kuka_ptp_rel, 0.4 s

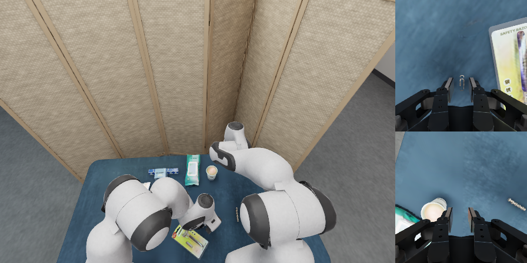R joints 4 -3 -3 -136 -1 133 22, 489 -238 221, 0 0 -100, -91 -41 0, 25. L joints -40 17 -11 -153 15 169 32, 237 -77 19, -1 0 -100, -61 79 1, 25. Camera -69 -28 1145, 67 -4 -74, -8 -100 -1

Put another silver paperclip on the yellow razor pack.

R: GRIP(25.2)
L: PTP_REL {A1 -0.41, A2 0.22, A3 0.46, A4 -0.10, A5 0.45, A6 0.63, A7 -0.40}
L: GRIP(0.1)
